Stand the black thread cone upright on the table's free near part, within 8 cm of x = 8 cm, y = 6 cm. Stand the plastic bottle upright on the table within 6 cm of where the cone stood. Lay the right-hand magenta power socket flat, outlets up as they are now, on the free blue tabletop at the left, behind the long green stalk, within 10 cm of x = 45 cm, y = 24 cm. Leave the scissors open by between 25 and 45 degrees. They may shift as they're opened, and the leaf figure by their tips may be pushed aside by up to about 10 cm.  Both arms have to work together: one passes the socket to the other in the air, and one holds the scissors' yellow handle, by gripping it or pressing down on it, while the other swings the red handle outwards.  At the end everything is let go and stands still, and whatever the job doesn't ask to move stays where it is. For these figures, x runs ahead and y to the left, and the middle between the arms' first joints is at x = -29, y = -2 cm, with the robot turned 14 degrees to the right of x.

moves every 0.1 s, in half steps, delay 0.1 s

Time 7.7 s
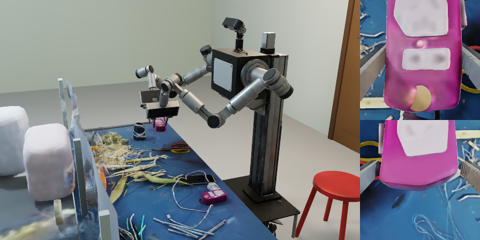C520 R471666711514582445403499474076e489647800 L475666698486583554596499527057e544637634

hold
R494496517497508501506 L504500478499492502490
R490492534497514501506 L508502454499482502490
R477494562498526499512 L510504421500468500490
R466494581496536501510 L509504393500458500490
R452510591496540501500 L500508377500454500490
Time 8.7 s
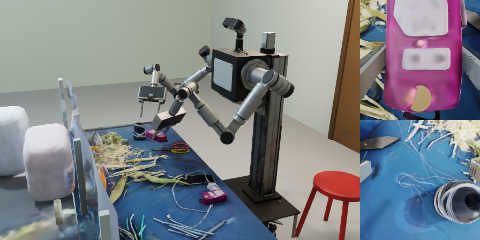C520 R454669742483578439403499526091e500657824 L474667654457582537564500577057e557650620

R452524578497536501500 L488508370498450499490
R464518557497526501500 L489506368500452500490
R477512539498518499500 L489506368500452500490
R489506519500508500500 L489506368500450500490
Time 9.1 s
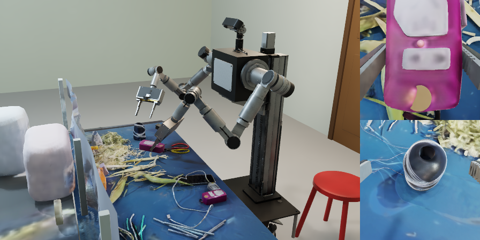C520 R446672755470576442411499546091e507660833 L471668625446583518531500595057e562652614

R498502506 L490504371499452502490
L490506369497452501490
L490506369498450499490
L491520373500444500490
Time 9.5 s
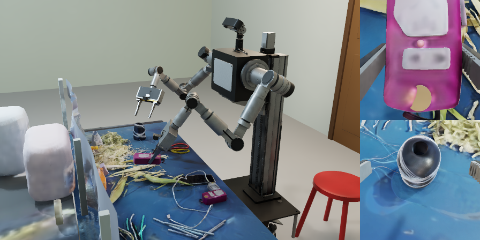C520 R445672756469576443411499546091e508660834 L469670597444583496493500600057e564652611

L488530374499438502490
L491566401500464500490
L494596430500494500490
L499606457
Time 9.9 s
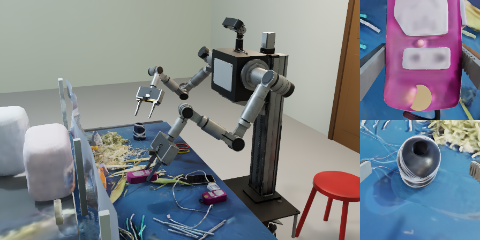C520 R445672756469576443411499546091e508660834 L466683574446582480466500594057e566653610

L501606481
L500578494
L499550496
L499532497
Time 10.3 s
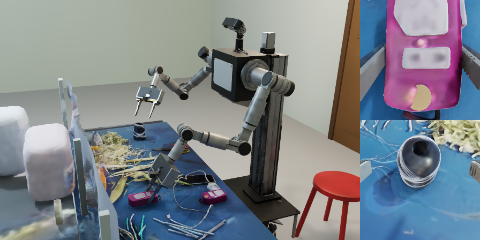C520 R445672756469576443411499546091e508660834 L466701572447582481466500594057e572657609

L501526498
L501514498
hold
hold
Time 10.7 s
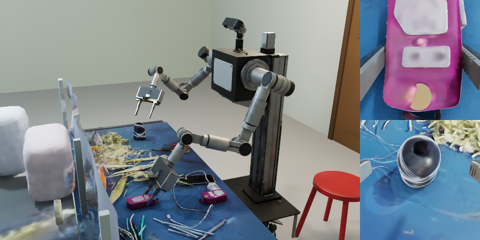C520 R445672756469576443411499546091e508660834 L465702571445581480466500594057e572658609

hold
R496518492 L502502501499500497520
R494534483 L502502501501500498520
R489554472501502498500 L501502498500500500515
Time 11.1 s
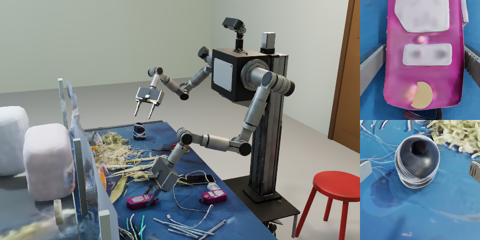C520 R444676754469576443411498546091e510661833 L466703571447582480466501594074e572658610

R485570465
R488564468 L504476501
R489554472 L508454503
R490542479499500497492 L516422508
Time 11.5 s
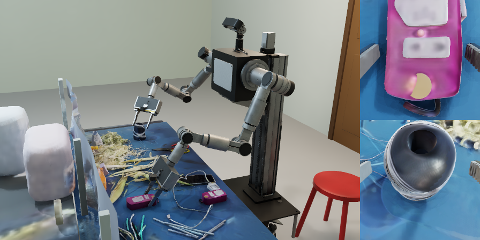C520 R441689748469576443412499547091e513664829 L467699572447582480466501594076e572657609

R495534485499500497492 L526394510
R496516492500500500460 L534392512
R499504497500500500460 L543396516
R500500500500500500460 L534426512
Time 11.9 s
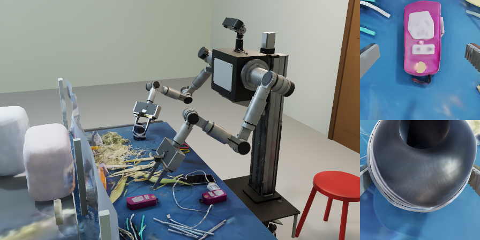C520 R441694746470577443412500547068e514665828 L475676575447582480466501594076e570655607

R501500498500500500460 L523450508
R501500498500500500460 L509474503
R500500500500500500460 L502496501
hold
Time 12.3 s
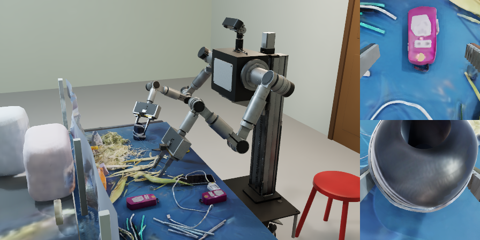C520 R441694746470577443412500547067e514665828 L478670576447582480466501594076e568653606

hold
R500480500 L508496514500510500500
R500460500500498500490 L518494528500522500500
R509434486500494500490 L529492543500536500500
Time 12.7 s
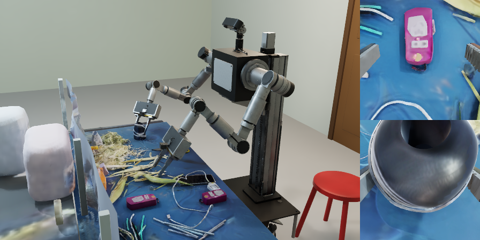C520 R441691746470577443411500546067e512664826 L479669579445582484474501597076e570654605

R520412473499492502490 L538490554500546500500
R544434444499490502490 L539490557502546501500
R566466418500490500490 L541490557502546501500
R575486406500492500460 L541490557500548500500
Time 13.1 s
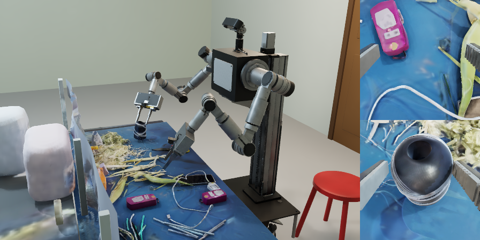C520 R450676734474576441409500541047e507662819 L488666591443582505510500600076e575655601

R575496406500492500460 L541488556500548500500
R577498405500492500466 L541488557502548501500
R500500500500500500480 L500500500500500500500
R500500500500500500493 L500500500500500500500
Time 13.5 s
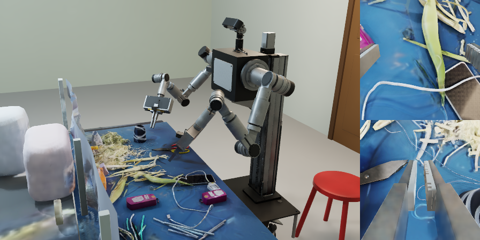C520 R461676721477576440407500536000e508663809 L494665598446582518531500595076e578654597

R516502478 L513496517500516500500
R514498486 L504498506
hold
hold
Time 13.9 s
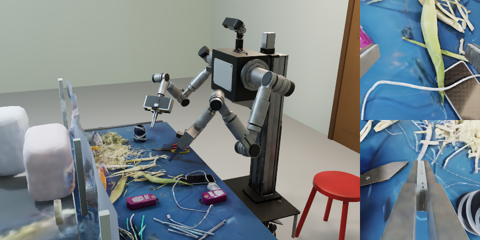C520 R463676718476576440407500537000e508663809 L495665601447582522538500593076e578654597

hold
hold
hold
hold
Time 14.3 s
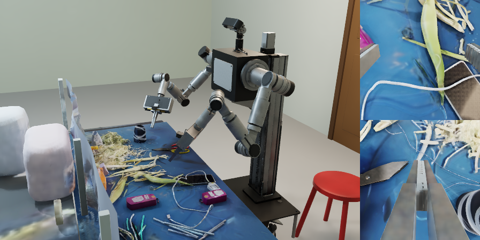C520 R463676718476577440407500537000e508663809 L495665601447582522538500593076e578654597

hold
hold
hold
hold
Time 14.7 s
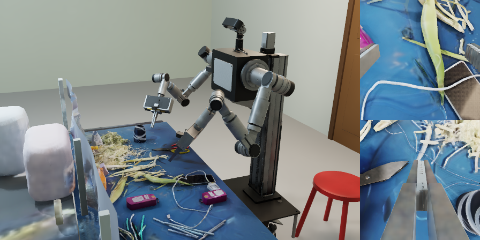C520 R463676719476577440407500537000e507663809 L495665601447582522538500593076e578654597

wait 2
R496480505500502500514
R491460512500504500506
R469472550499508502536
R451492588499510502535
R446506602500510500540
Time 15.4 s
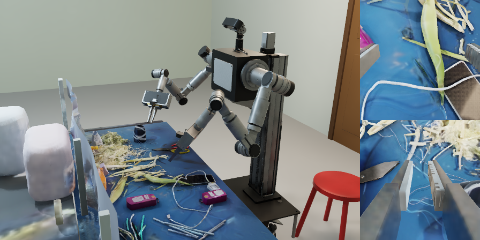C520 R456671729472576442409499542028e506661814 L495665601447582522538500593076e578654597

R445512599500510500540
R458510574502508501540
R473506550500504500537
R488502521500502500524
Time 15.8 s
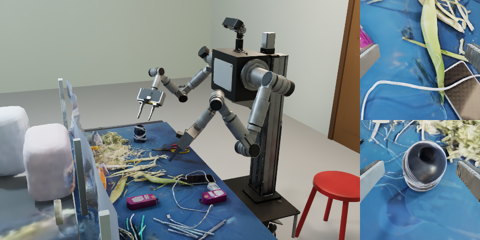C520 R447672745469576443411499546080e506661824 L495665601447582522538500593076e578654597

R498502506501502498511
hold
hold
hold
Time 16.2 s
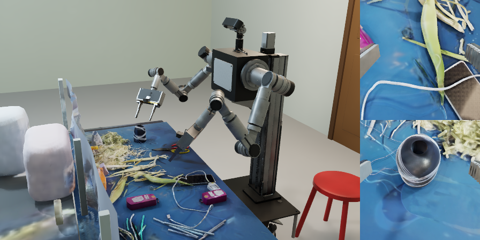C520 R447673747469577444412499547091e507661826 L495665601447582522538500593076e578654597

R496516492
R494532483
R491554473
R487570465499498502500
R488564468
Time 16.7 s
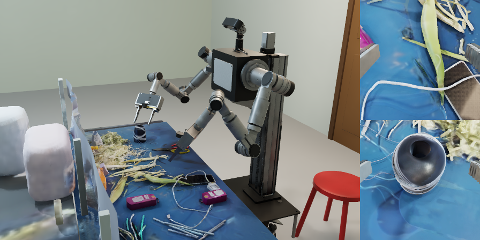C520 R444683741469576443412499547091e510663824 L495665601447582522538500593076e578654597

R490552475
R492542482500500500493
R495534485500500500493
R496518492500500500460
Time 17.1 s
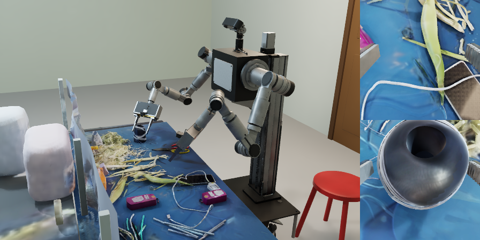C520 R442692736469576443412499547086e513665822 L495665601447582522538500593076e578654597

R499504497500500500460
R500500500500500500460
R500500500500500500460
R500500500500500500460
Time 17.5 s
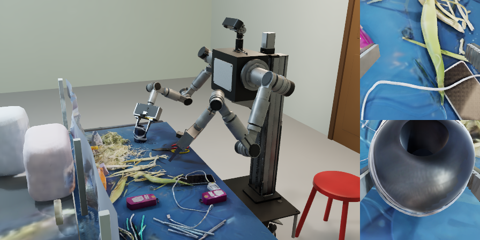C520 R442693736469576443411499546068e514666822 L495665601447582522538500593076e578654597

R500500500500500500460
hold
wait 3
R500480500 L516498510500512500500
R500458500500498500490 L532494518499524502500
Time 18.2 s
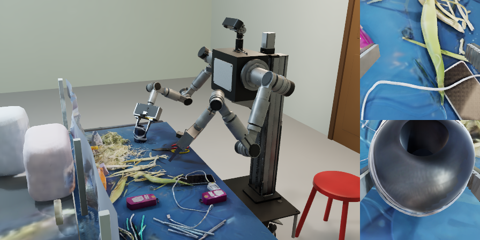C520 R443693737470577444411499546068e512665821 L496664602448582524541500591076e579654596

R511432487500494500490 L548492526499536502500
R522412474500492500490 L560490535500546500500
R548436445500492500490 L564488536500548500500
R571466417500492500490 L564488536500548500500
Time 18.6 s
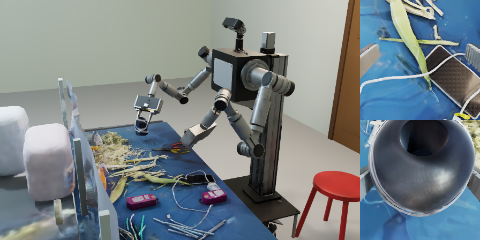C520 R448677730471576442410499543068e507663815 L509662609457582539568500573076e582653593

R582486409500490500490 L549490529502538501500
R582496409500490500490 L536492519502528501500
R583500407500492500490 L517496511500514500500
R583500407500492500490 L503500503
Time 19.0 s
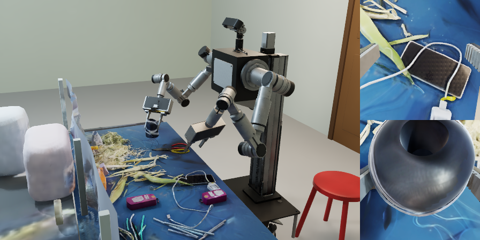C520 R467677710477577441407500537068e509663802 L517661614467581548582500557076e583651590

R583498407500492500490
R580498408500492500490
R583498407499492502490
R583496407498492499490e541494428
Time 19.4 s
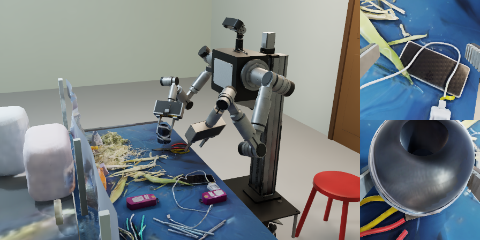C520 R484677690479577439405499531068e515663787 L517661614467581548582500557076e583651590

R583498407500492500490
R584498405500492500490
R583500407500492500490
R582498409500492500490
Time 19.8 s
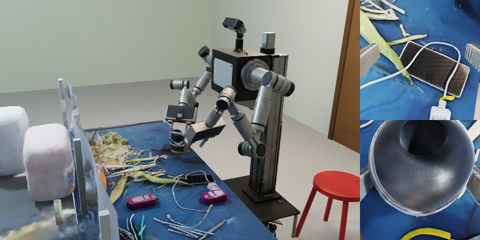C520 R502677670483577438403500526068e524660773 L517661614467581548582500557076e583651590

R584504409498492499490
R582512409498492499490
R554544439
R528574470
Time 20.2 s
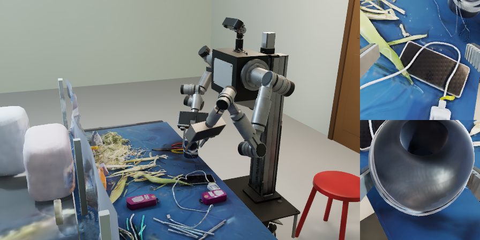C520 R518680652487576436402500520068e531656764 L517661614467581548582500557076e583651590

R512566490
R503544499
R498532499
R500524500
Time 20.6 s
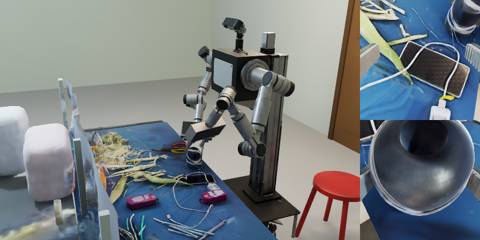C520 R519692651486576437402500521068e534658765 L517661614467581548582500557076e583651590

R500514500
R500504500
hold
hold
